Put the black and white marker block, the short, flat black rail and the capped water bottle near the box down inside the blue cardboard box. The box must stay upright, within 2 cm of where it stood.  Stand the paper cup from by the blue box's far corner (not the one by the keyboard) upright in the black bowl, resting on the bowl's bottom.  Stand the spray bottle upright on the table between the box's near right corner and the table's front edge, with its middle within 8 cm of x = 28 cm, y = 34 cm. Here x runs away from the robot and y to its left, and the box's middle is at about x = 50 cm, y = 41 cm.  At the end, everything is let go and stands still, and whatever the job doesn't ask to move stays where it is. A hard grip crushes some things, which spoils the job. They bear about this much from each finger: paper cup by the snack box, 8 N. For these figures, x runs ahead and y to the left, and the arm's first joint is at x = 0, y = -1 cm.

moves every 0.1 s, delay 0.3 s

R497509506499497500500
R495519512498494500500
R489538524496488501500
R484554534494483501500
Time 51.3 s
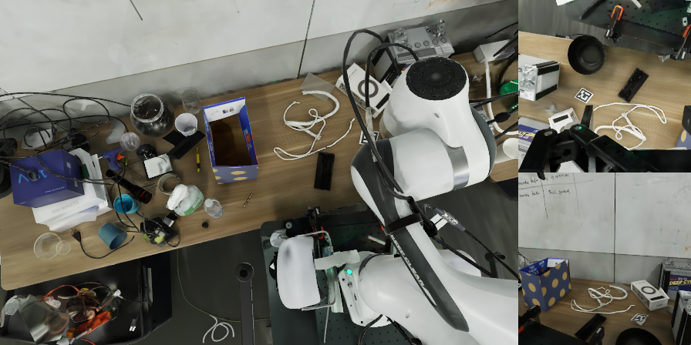C576 R574680303521598501409520464089e591619188

R481567541492479501500
R479574545490477501500
R480576547490476501500
R480576549490475502500
R482574548490475502500
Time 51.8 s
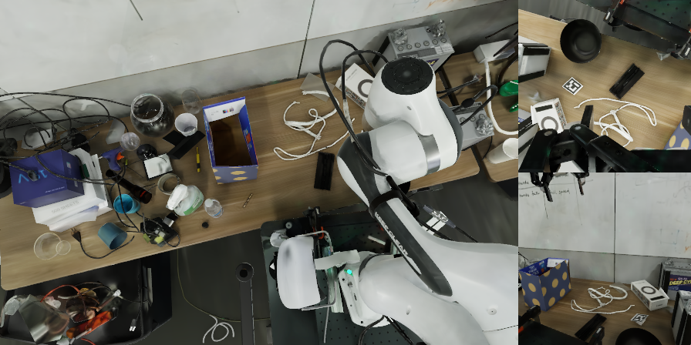C576 R569697314520598500417517446089e590613201

R483572547489474502500
R485569546489472503500
R486569546488471504500
R489568544488469505500
R492568542487468506500
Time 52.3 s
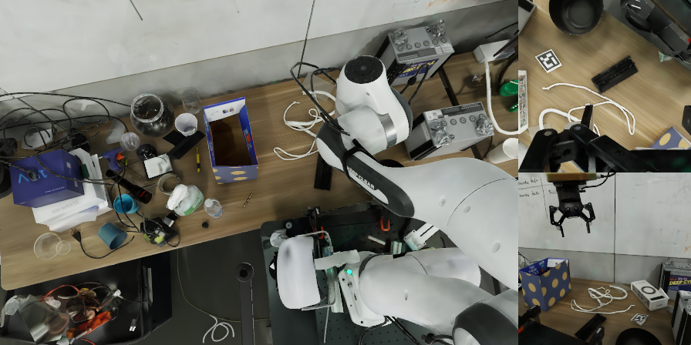C576 R562725329517598494438506422089e585606232

R495567539486467508500
R496566536485466510500
R499565532485464513500
R502565530485463514500
R506564526484462517500
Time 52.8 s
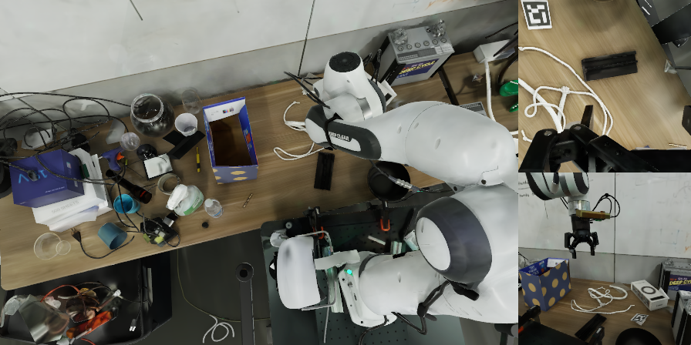C576 R560753342513598482480485403089e579612265

R507563523484461519500
R507562520483461522500
R508560517483460524500
R508559515483461526500
R507558515483461527500
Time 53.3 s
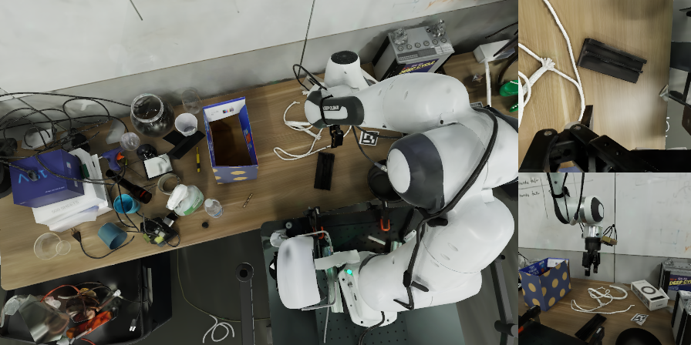C576 R564776348505595468533468411089e580628289

R507558515484462529500
R508559516485462530500
R510560516486462532500
R511560516487463533500
R509552515489469529500
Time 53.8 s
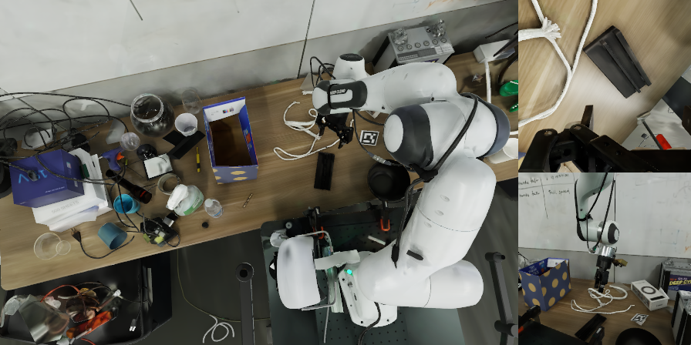C576 R569797351495586450580474446089e589651306

R507544514492475525500
R503527512495484516500e521557508
R500513509497491510500e516536503
R499502507498496505500
R501497505498497503500
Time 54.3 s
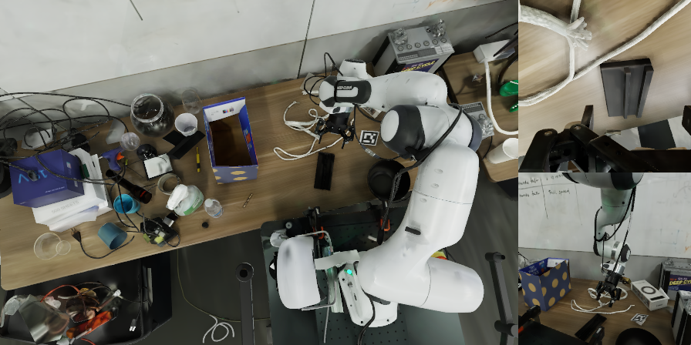C576 R572814354489578439597496477089e596672314

R502495503498497502500
R501495501498497502500
R501498499
R501500499
R501501498
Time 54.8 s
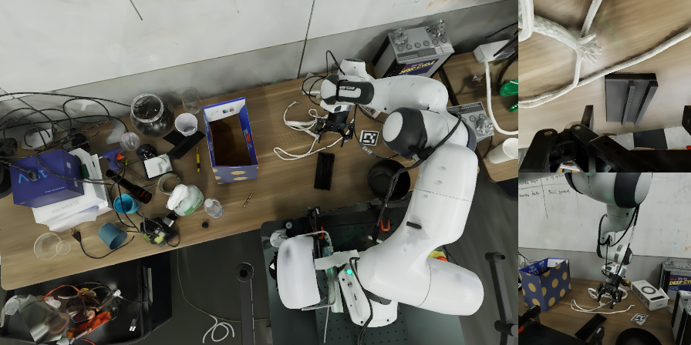C576 R572815356488577437598500481089e599679314

hold
hold
hold
hold
hold
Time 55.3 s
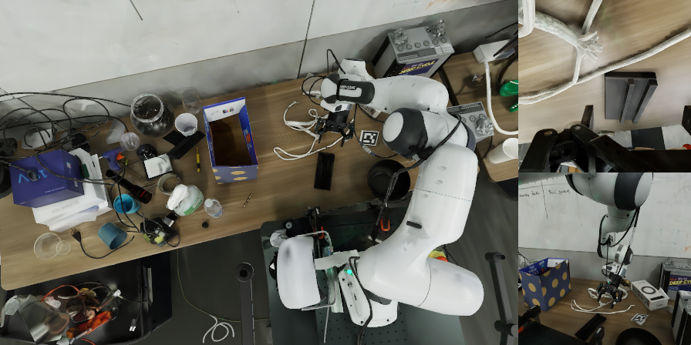C576 R572815355487576437598501481089e599680314

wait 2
R499505492500500499491
R498511483500500499491
R496519474500500499494e515502497
R495527469e519505497
R494530476
R495530485502503500500
R496524493502503500500
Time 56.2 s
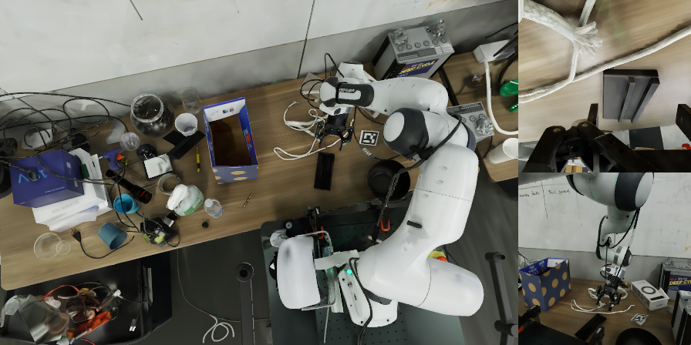C576 R572819349489575435599500484080e601681314

R495518499502503499500e513516497
R496511502502502499500e512512497
R496507504502503499500
R497505503502503499500
R498504502501503499500
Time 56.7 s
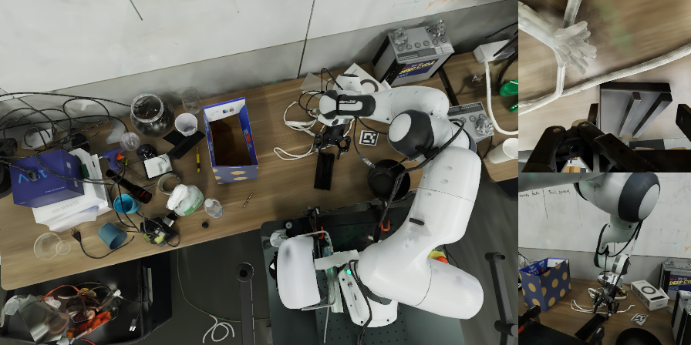C576 R571826346489576436599500484080e604685314

R497504501501503499500
R496504501501503499500
R497504501501502499460
R498505501501501499460
R499504501501501500460
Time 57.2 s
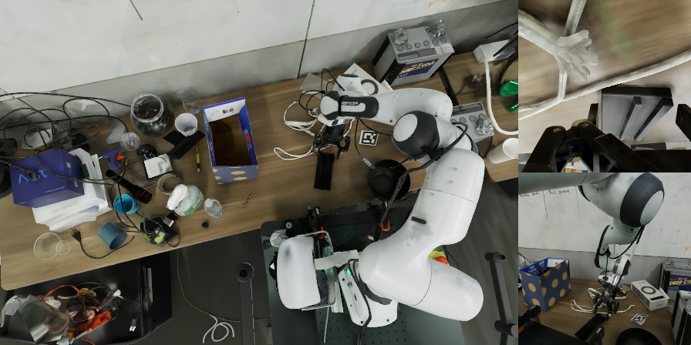C576 R571826346488576436598500482078e606687313

R499503501501500500460e505504499
R500503501501500500460e505504499
R500503500500500500460
R500503499
R501503499
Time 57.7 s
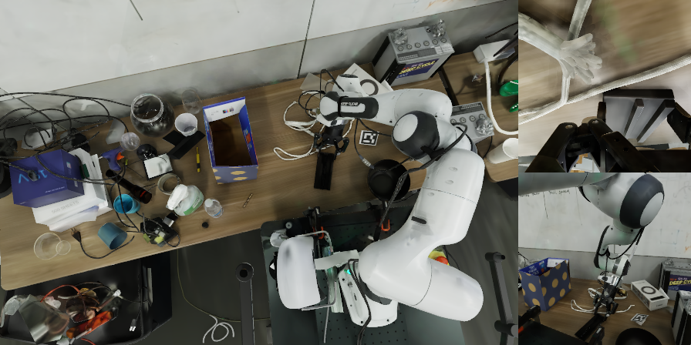C576 R570827347488577437598500482065e607687313

R501503499
R501502499
R500490499
R500478499
R496460499500508495490
R493445497500515490490e514450492
R489433495499524484490e511435490
R485429493499531479490
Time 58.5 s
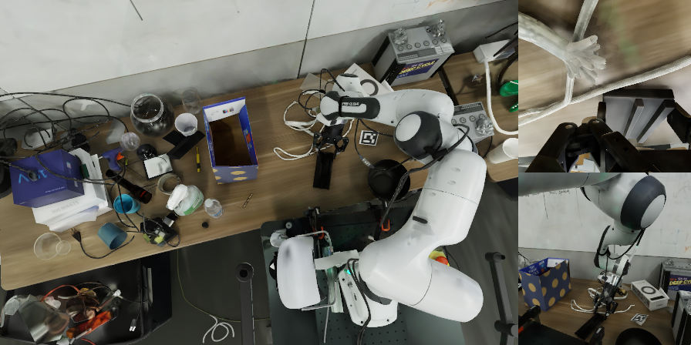C576 R569825348487577438598500479065e608685312

R483429490498535477490
R481430487497538476490
R481432485496539476490
R482433485496540476490
R483434486495541477490
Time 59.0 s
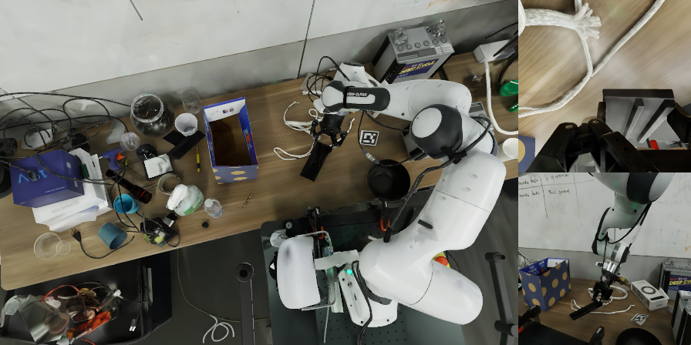C576 R561806351481580443579479443065e610670310

R483434487495541477490
R483435487495541477490
R483436488494542477490
R482436488494542478490
R482437489494542479490
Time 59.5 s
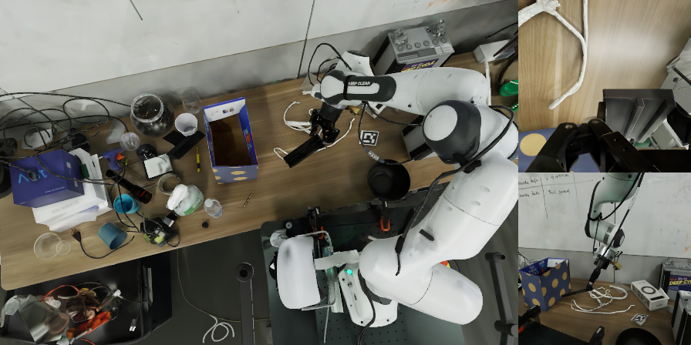C576 R551784351473582450525456414065e606649303

R482437490493543480490
R482437490493543480490
R481439490492544481490
R479441490492544482490
R476446491491544483490
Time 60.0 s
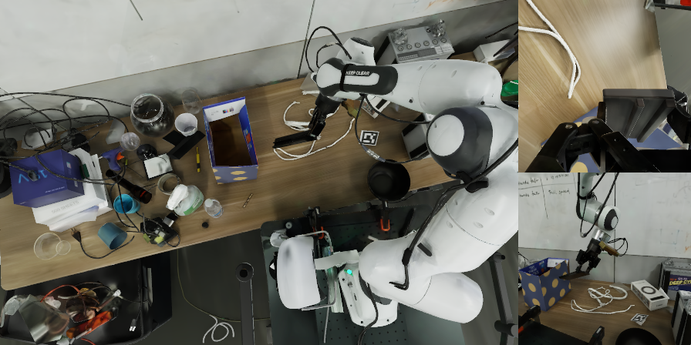C576 R542766351468584456472448420065e599634295

R473449491491544484490
R468454492490544485490
R465458492489545486490
R460463493488545487490
R458466494488545488490
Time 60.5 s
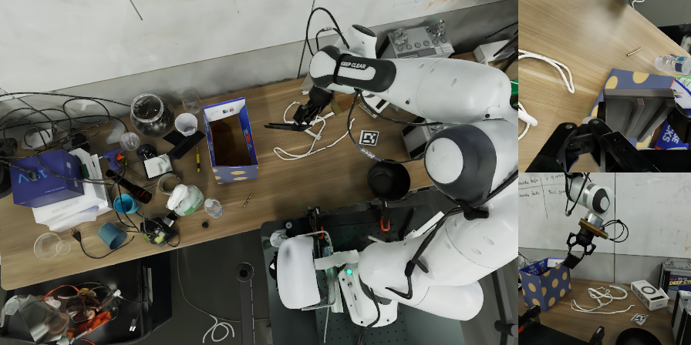C576 R529747351462585465422450462065e591622284

R455469495487545489490
R454471495487545490490
R453472496486545491490
R453472496485545492490
R452473496484545493490
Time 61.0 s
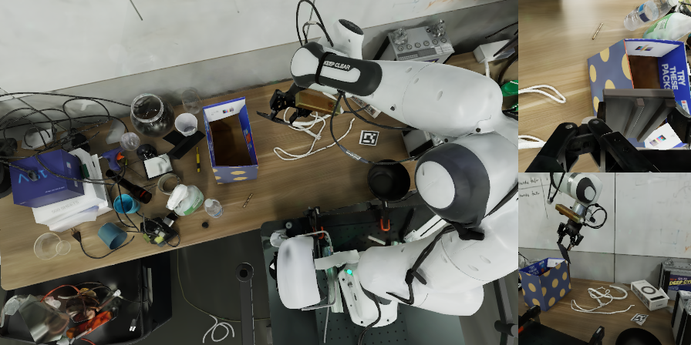C576 R513738352456585472410459514065e584618278

R451473497484545494490
R449474499483545495490
R448475500482545496490
R447476501482545497490
R446479501481545498490
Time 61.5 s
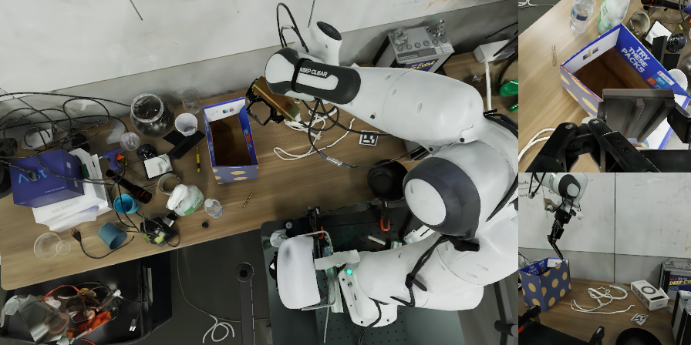C576 R491731352450585481435478572065e578616275

R454482502483538499490
R461486503485531501490
R477491504490520501490
R489494505494512501490
R496495505497507501490
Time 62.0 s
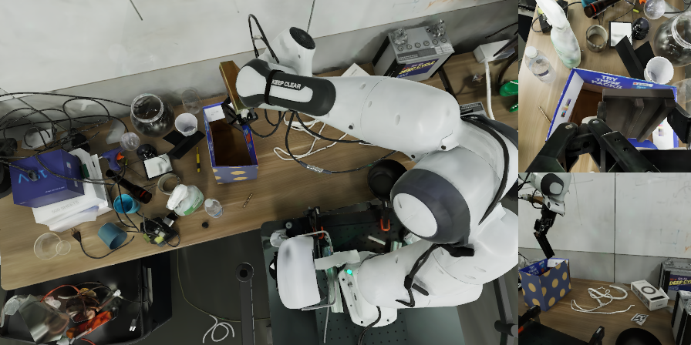C576 R474726352446584489473495596065e573617275

R498494504498504501490
R498493503499503502490
R497493501
R498493500
R499495499
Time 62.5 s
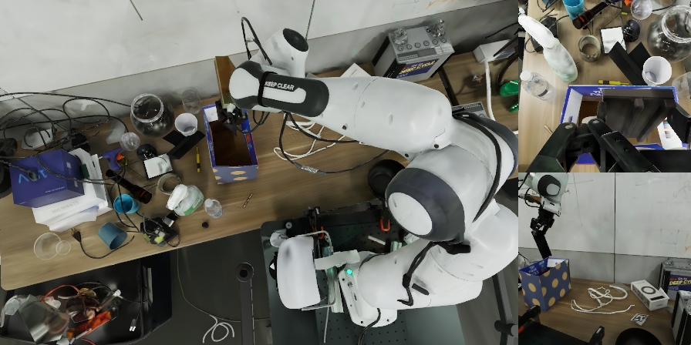C576 R472726353445583490483500598065e572617275

R501496499
R502497498
R503498498
R503498498
R503499497
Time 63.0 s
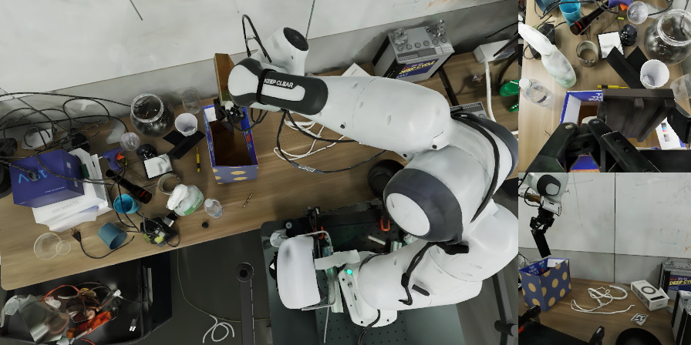C576 R471725354444582491484500599065e571617275

R503501497
R503502496
R503502496
R502501497
R502500498
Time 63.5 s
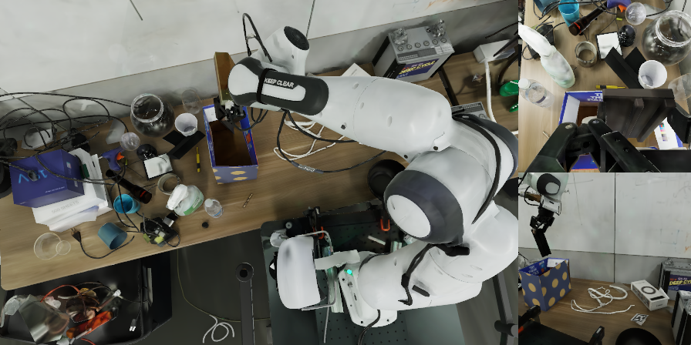C576 R471724354444582491484500599065e571617275

hold
hold
hold
hold
hold
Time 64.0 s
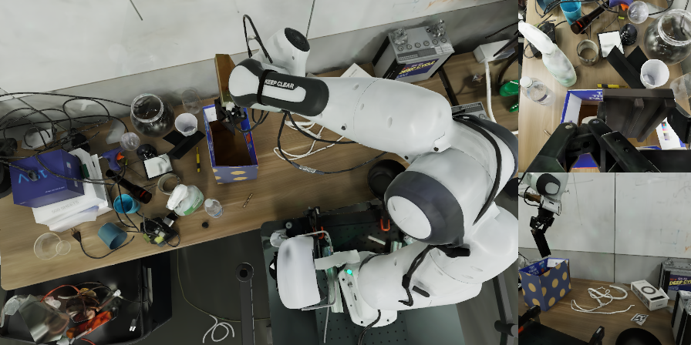C576 R472725353444582491483500599065e571617275

R492510499
R485519498
R474539496
R465557497
R469573500
R477582504
R486584509
R490582512
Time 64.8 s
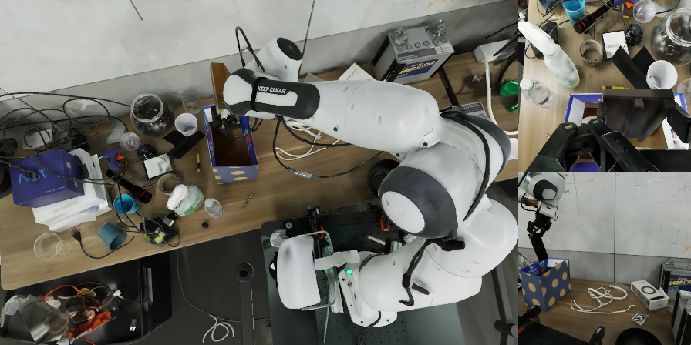C576 R465738348444582489483501598065e568623281

R489580514
R487578514
R485578513
R484578512
R481569511
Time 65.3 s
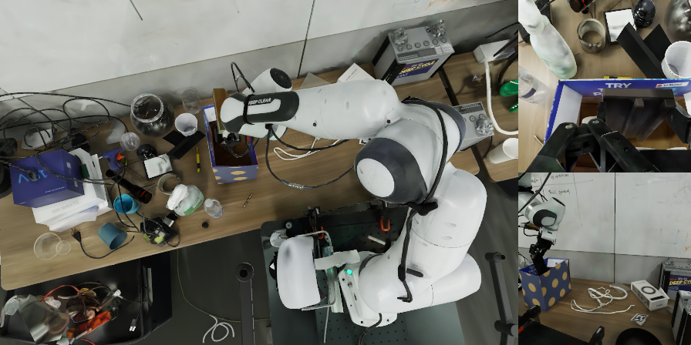C576 R466764348445583489482502598065e564635293

R479561510
R477548510
R477539510
R480530510
R485524509
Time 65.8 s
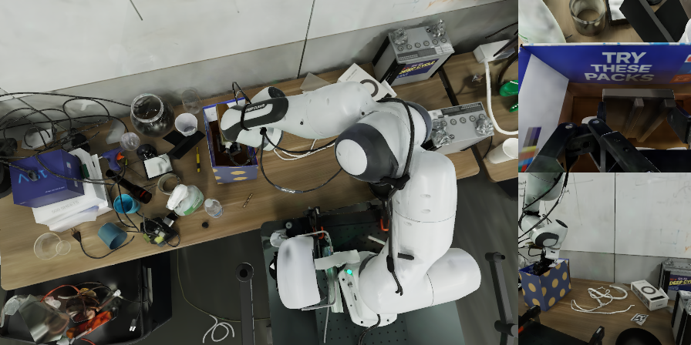C576 R464788348445583488482502598065e560651303

R488517509
R491513508
R492510508
R492510507
R493510506
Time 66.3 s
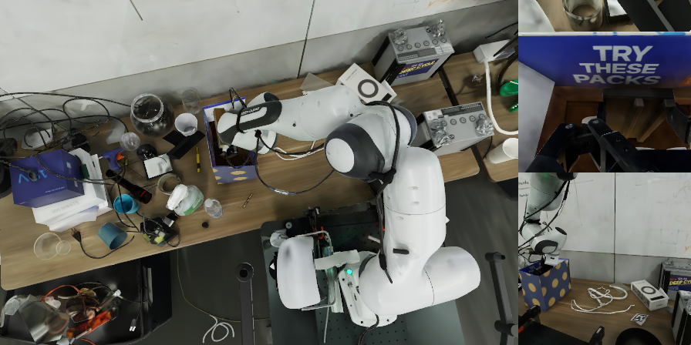C576 R461793349444582488482502598065e558657305

R493510505
R494510504
R495507503
R497504502
R500502502
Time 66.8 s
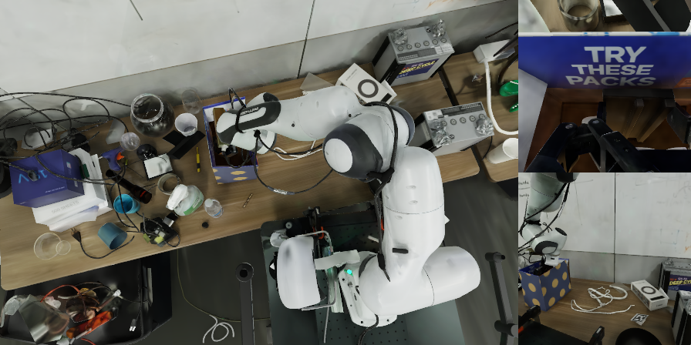C576 R460794350444582490483501599065e557659305

R502501502500500499514
R503500502500500499513
R503500500500500499513
R502500498499500499506
R500499497
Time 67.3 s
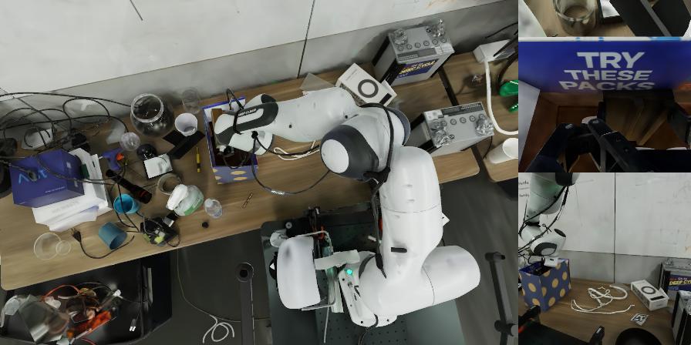C576 R459795351444582491483500599072e556661306

R499498497
R499498497
R500498498
R501498498
R501498499
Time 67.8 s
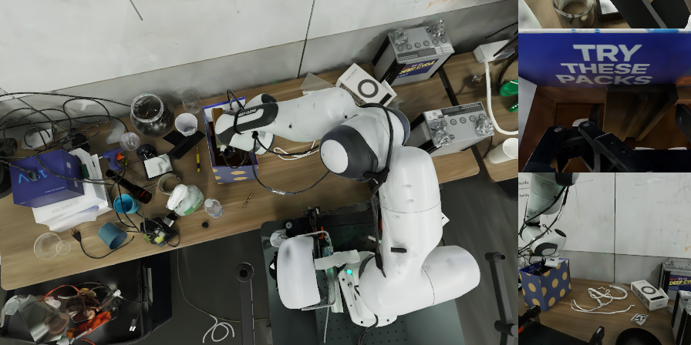C576 R459795351444583491483500599078e556661306

R501498499
R501498499
R501498499
R501498499
R501498499
R500497499
R500498499
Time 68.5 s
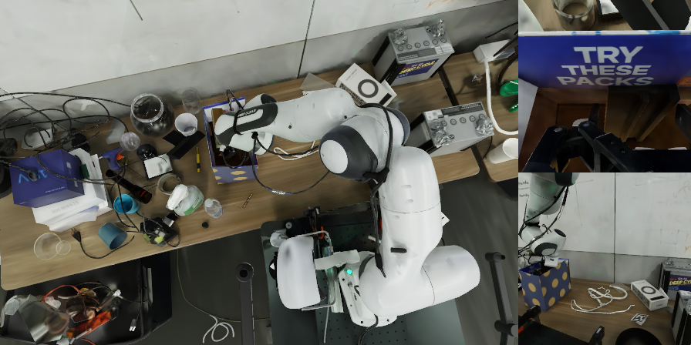C576 R459796351445583490484501599078e556661305

R500498500
hold
hold
hold
hold
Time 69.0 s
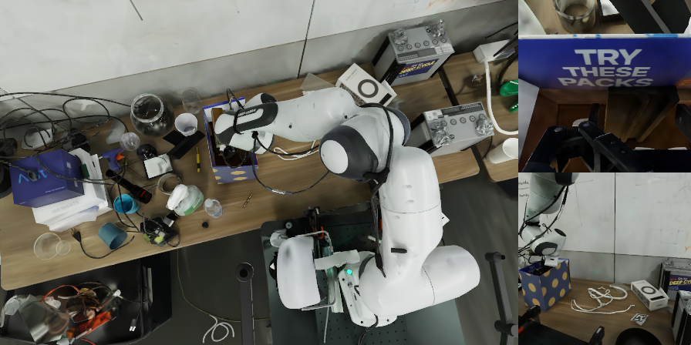C576 R459795351444583490483501599078e556659305

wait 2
R506492500
R512484501
R516471501
R519460500
R519448498
R518440497
R516436495
R515434493
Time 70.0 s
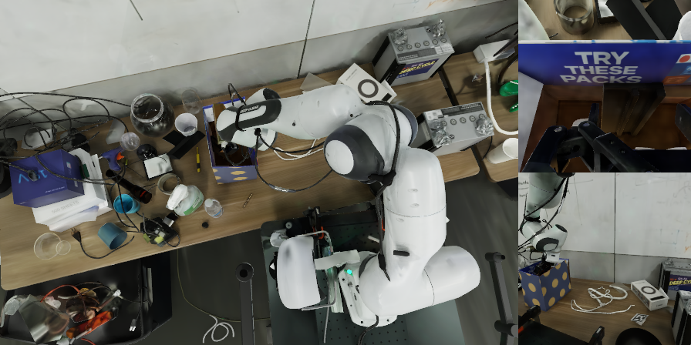C576 R463786353445583490483500599078e558652303

R504444497503498499500
R493453501507496497500
R470472511513492492500
R451489520519488488500
R432500527522485485500
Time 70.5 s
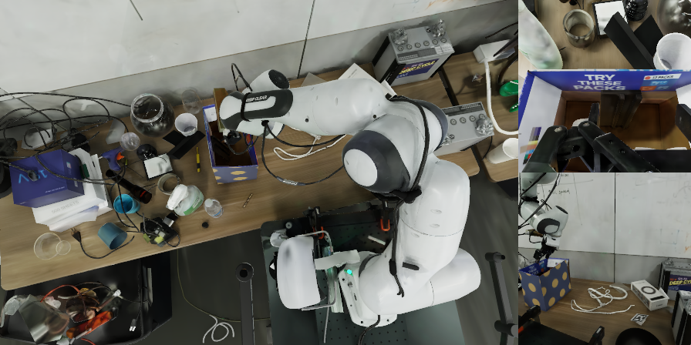C576 R464762355447584493481496598078e557639293

R420507533523483485500
R425524535523482484460
R433540537523482483460
R453567533522481481460
R467585527522480480466
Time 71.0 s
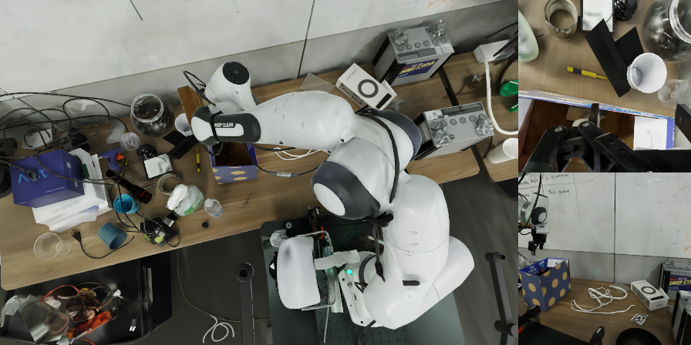C576 R445757361463593507462478590074e543641286

R478593520517484484477
R483594514513487488487
R486576511507491493500
R488559510504494498500
R490538509502496500500
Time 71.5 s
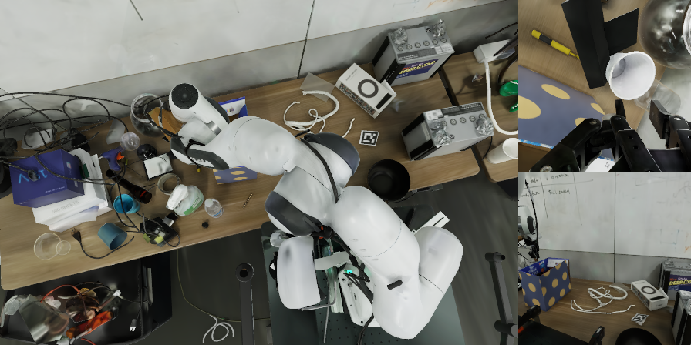C576 R435782367485596525438471573030e525663282

R492524507502497501500
R493517504501497501500
R494515501
R496516499
R497518498
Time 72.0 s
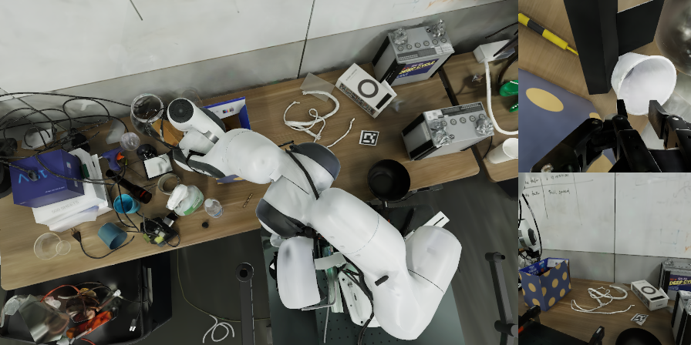C576 R433789370486595528436470571030e521675282

R498518498
R497513498
R497506499
R497500500
R498497501
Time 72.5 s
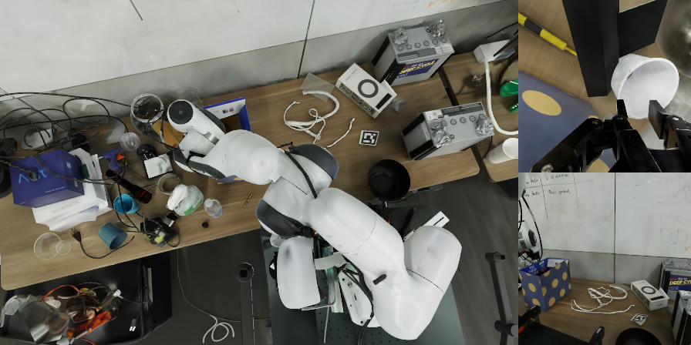C576 R433794369486595527435470570030e521678283

R499496501
R500498500
hold
R501499498
R501499498
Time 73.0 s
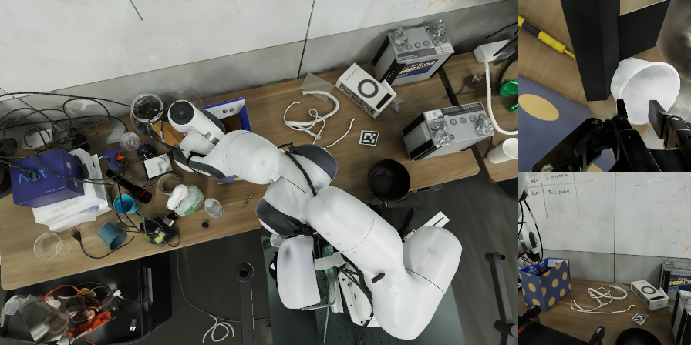C576 R432794370485595527434470569030e521679283

R502499498
R502499498
R502500498
R502500498
R502500498
R502499499
R502499499
R501498499
R501498499
R501498499
hold
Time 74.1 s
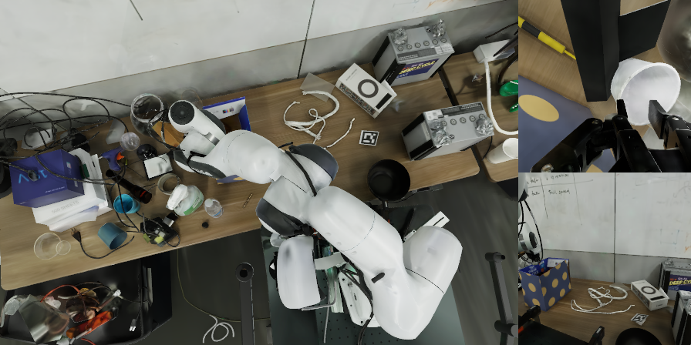C576 R432794370484595527434470569030e521679283

hold
hold
hold
hold
hold
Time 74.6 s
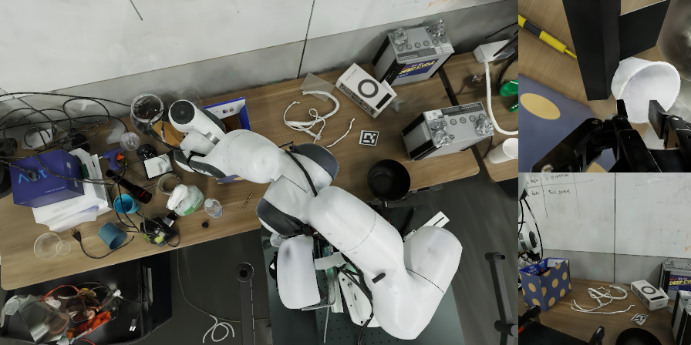C576 R433794370485595527434470569030e521679283

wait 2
R502508503502498498500
R504515505505496496500
R505523507506494495500
R504531508508494494500
R501533507506495496500
R498533507505497498500
R495529507504498500500
R494526508503499500500
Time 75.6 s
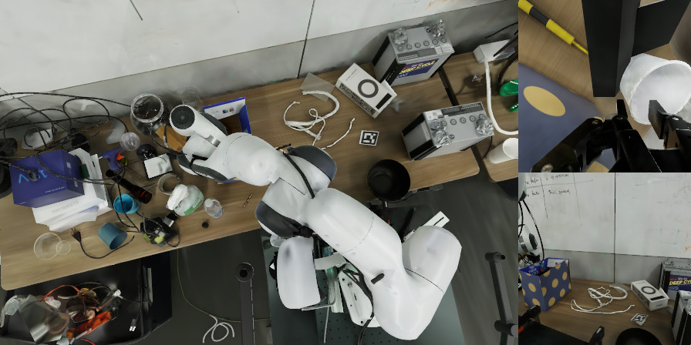C576 R436800369489595530429471564030e520681283

R494518508503499500500
R493512508
R493508508
R494505508
R494505507
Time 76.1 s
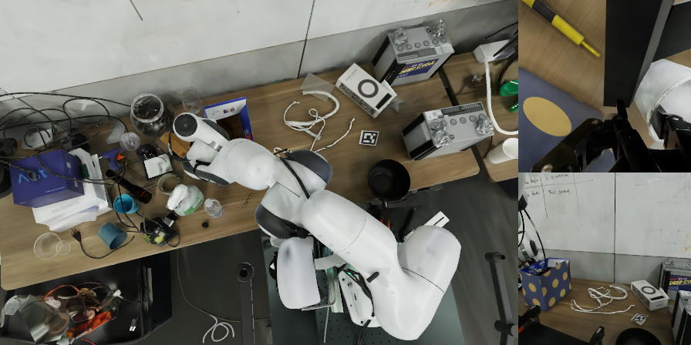C576 R436807369489595531428471563030e520687282

R495506506
R495505505
R494501505
R494496504501501501479
R494493503501501501479
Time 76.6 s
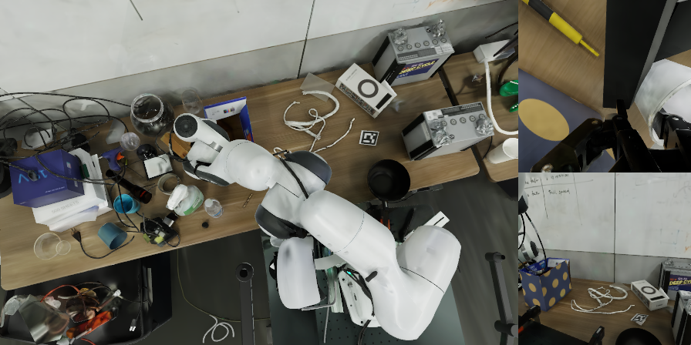C576 R436809370489594532427471562030e520690282

R497494502500501500483
R498495501500501500494
R498496501
R497497502501501501500
R496497504502501502500
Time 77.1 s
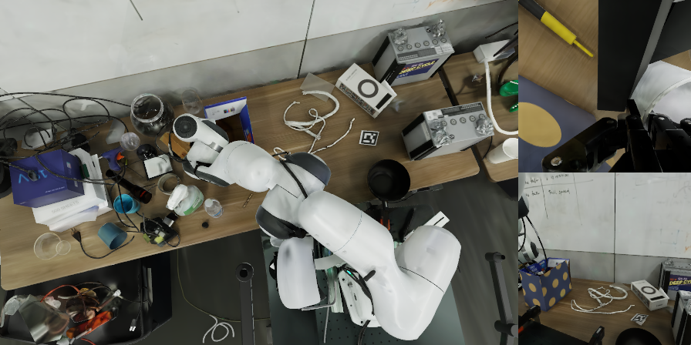C576 R434808371488594533427469561009e520692282

R495497504503500503500
R493495505503500504500
R492494506504500505500
R492490506504500506500
R492487506504500506500
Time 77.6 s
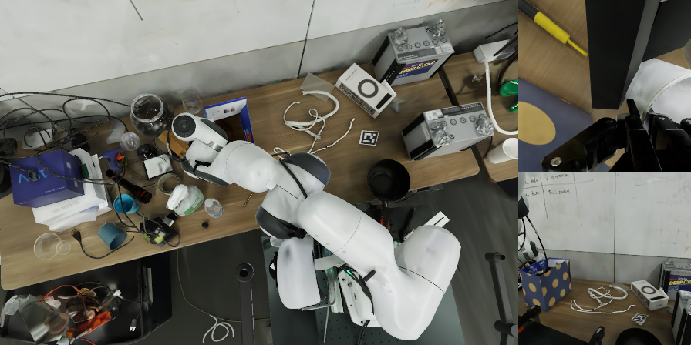C576 R433807372487593535428467562009e520692282

R495482504504500505500
R497477502503500504500
R500475499
R503473496
R505479495
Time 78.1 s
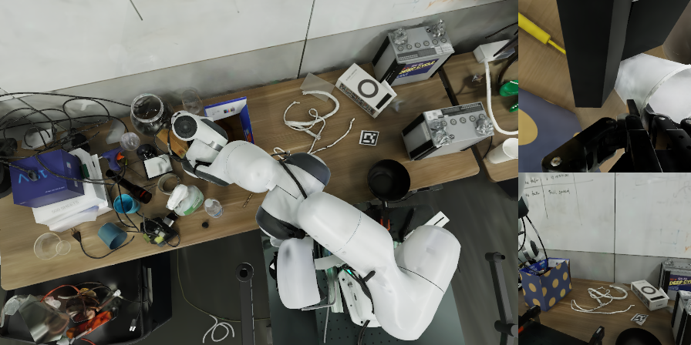C576 R430803375482590539430460560009e520691282

R507485494
R508491493
R508495493
R507495494
R506495494
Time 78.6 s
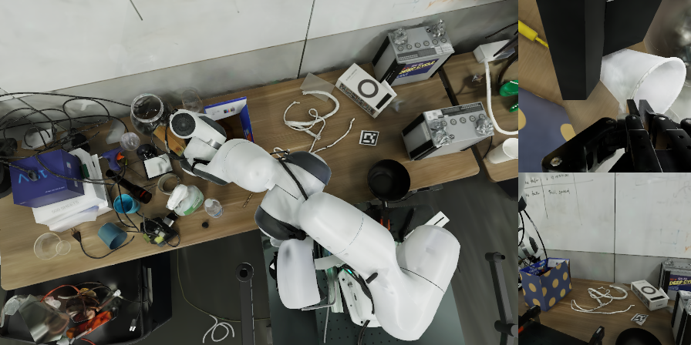C576 R429798376482590540431460560009e519688282

R508497494
R511503493
R513509493498500498500
R512513494498500498500
R509512496
